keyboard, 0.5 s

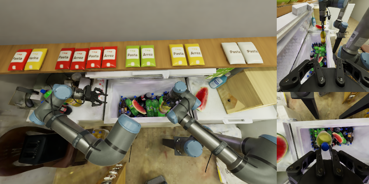R 248 910 284, 1 100 -1, -100 1 1, 30. L -259 756 260, 80 60 2, 2 0 -100, 54. Camera 1627, -2 92 38, 100 2 0

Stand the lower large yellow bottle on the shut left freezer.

R> a135 r48 s9 q1 x30 L> d125 f44 w7 l20
